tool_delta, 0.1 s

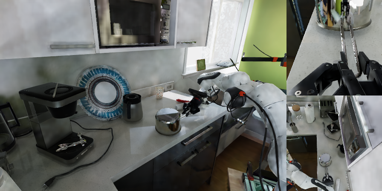R 306 515 954, -70 43 -57, -63 0 77, 28. Camera 561, 0 36 93, 100 0 0

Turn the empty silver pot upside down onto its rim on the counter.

R486500507501503500472
